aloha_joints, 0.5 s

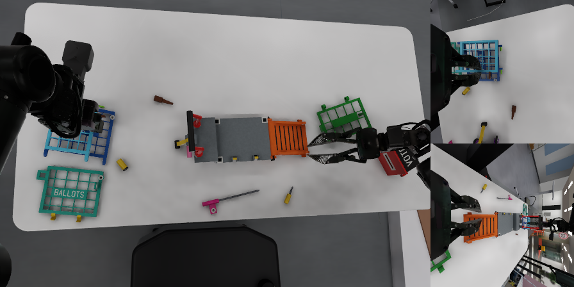R joints -53 -53 92 -57 -48 -35 61, 406 -218 59, -4 85 -53, 100 5 0, 22. L joints -73 46 -78 -60 102 78 22, 462 359 56, -1 -2 -100, -14 -99 2, 8. Camera 300 194 843, 15 -18 -97, -3 -98 18
[-1.280, 0.803, -1.366, -1.043, 1.779, 1.366, 0.379, 0.08, -0.925, -0.919, 1.603, -0.988, -0.839, -0.619, 1.070, 0.23]

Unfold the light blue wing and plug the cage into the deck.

[-1.304, 0.809, -1.402, -1.047, 1.794, 1.352, 0.384, 0.00, -0.925, -0.919, 1.603, -0.988, -0.839, -0.619, 1.070, 0.23]
